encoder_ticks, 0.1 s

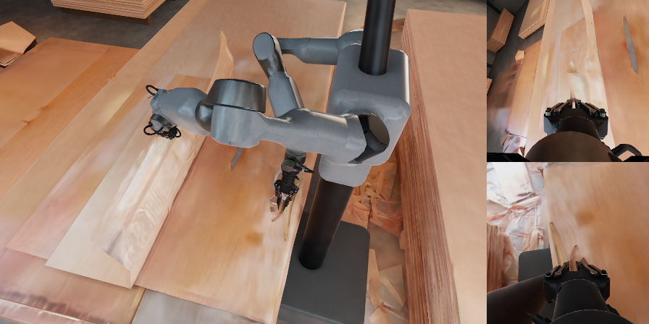R joints 17 80 -101 120 100 -26 41, 169 99 28, 3 34 -94, 99 -11 -1, 20. L joints 113 57 -64 -93 -62 10 20, 621 123 318, 47 -40 -79, -87 -4 -50, 9. Camera 93 829 1106, 20 -63 -75, -95 -30 0
2239,2963,894,3411,3188,1748,2511,20,3336,2691,1325,993,1347,2163,2277,9

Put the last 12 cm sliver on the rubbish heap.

2247,2960,899,3417,3191,1746,2514,20,3336,2691,1325,993,1347,2163,2277,0
